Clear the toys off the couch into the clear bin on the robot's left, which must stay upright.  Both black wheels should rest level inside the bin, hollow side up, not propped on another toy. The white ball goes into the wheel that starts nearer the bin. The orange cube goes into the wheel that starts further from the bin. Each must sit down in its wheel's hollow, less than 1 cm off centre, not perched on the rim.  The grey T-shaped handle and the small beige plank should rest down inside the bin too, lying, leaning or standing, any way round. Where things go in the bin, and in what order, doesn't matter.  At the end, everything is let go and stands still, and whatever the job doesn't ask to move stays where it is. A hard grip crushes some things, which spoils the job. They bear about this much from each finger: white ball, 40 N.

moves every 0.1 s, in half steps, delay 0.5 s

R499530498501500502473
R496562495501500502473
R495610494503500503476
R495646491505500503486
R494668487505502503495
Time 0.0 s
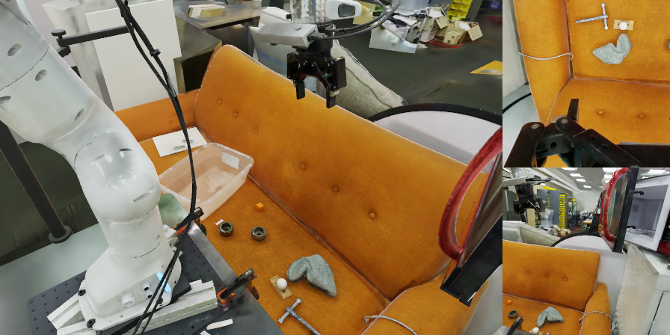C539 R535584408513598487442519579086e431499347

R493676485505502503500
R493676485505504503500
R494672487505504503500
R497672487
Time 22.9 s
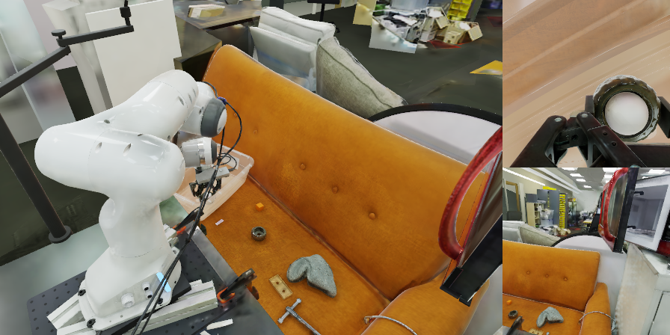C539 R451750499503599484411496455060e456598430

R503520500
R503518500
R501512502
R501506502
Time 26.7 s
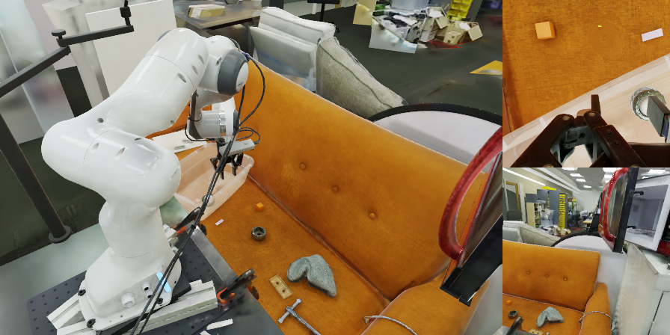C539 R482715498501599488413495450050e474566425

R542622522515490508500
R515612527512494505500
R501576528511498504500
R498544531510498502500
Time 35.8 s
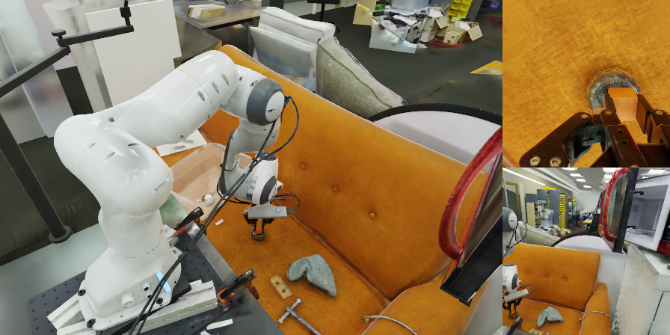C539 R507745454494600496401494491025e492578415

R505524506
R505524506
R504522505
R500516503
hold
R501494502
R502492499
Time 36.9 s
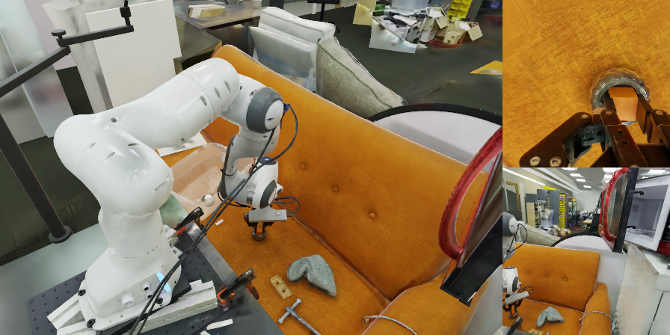C539 R507749456495600497401494491025e492583415

R499492498
R499492498
R499492498
R499492498498500501540
R497494497498500501540
R497494497498500501540
R496496495498500501540
R495498494498500501540
R496498495498500501536
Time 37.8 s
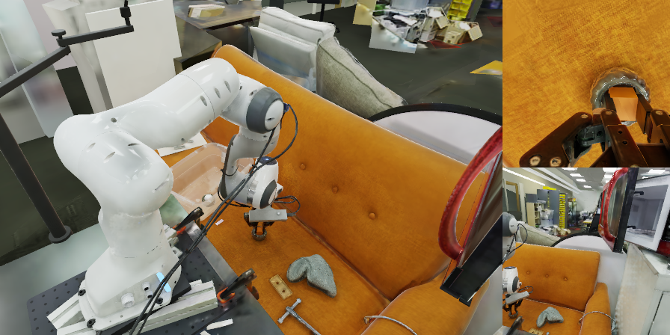C539 R508749456495600497401495491025e492583415

R497500497498500501527
R499500498498500501518
R500500500500500500509
hold
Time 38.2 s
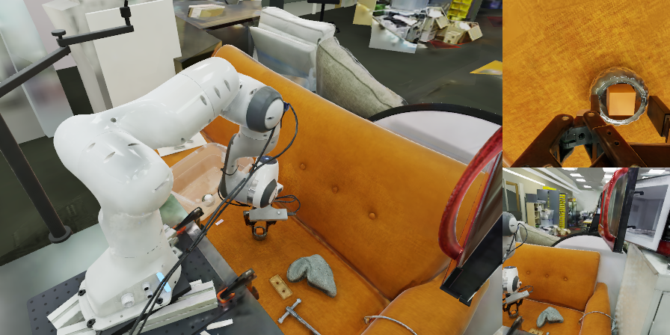C539 R507748456495600497401495490064e492582415

hold
hold
hold
hold
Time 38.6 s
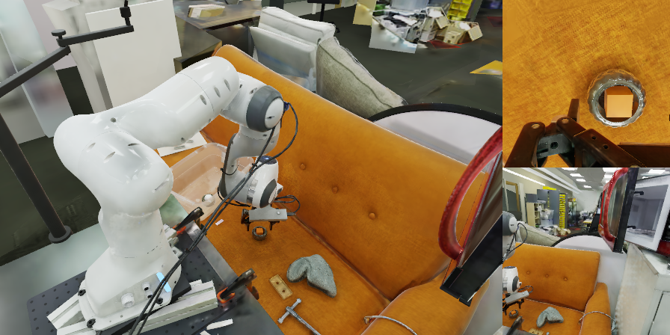C539 R507748455495600497401494490087e492582415

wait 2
R500518503
R500534503
R500544503
R498552504
R500550506
R501544504
R502534506
R505526509
R505522512
R505520512
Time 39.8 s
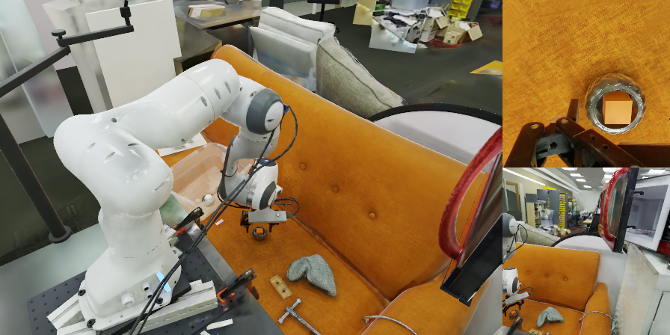C539 R506751454494600496401494491087e492584415

R503520510
R503520510
R504518507
R502514506
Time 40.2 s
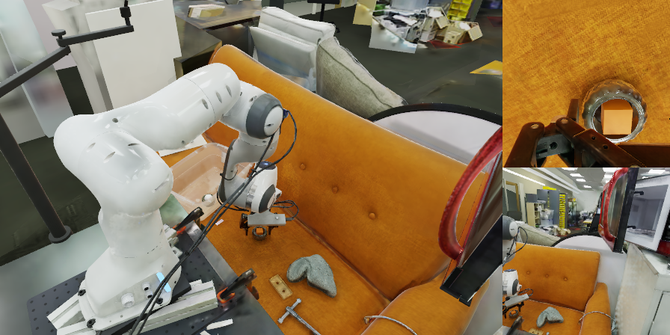C539 R506753454494600496401493491087e492587415

R503508503
R503502503
R503498503
R503496500
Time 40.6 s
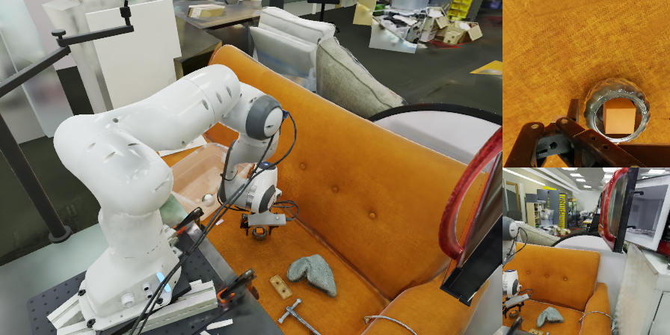C539 R506755454494600496401494491087e492588415

R502496499
hold
hold
R500496497
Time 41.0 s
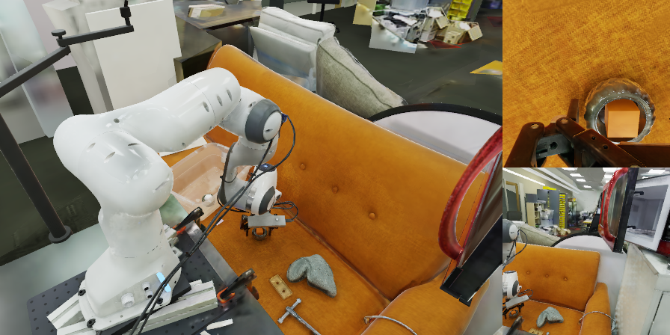C539 R507756455494600497401494491087e491590415

R499498496
R499498496
R497498497
R497498497
R499496498
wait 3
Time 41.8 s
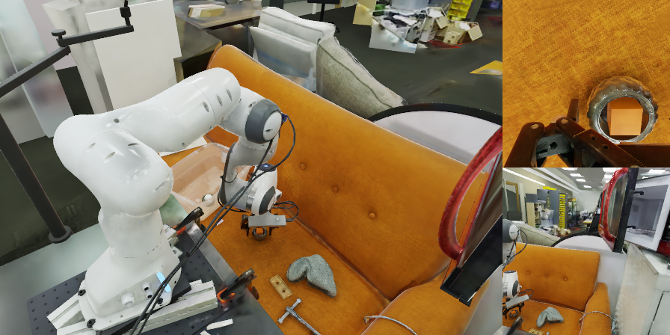C539 R507756455495600497401494491087e491590415

R500496500498500501460
R500496500498500501460
R500496500498500501460
R499496498498500501460
R499498498498500501460
R497500497498500501460
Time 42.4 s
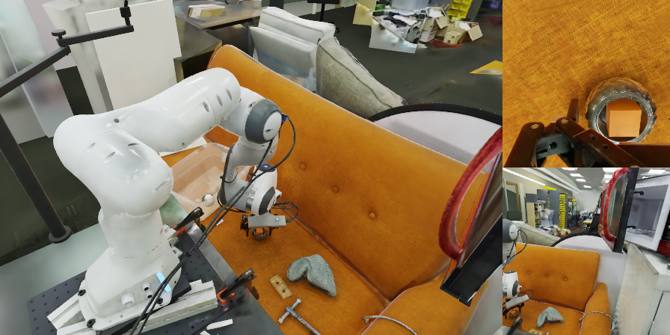C539 R507756455495600497401494490085e491590415

R499500498498500501460
R499500498498500501460
hold
hold
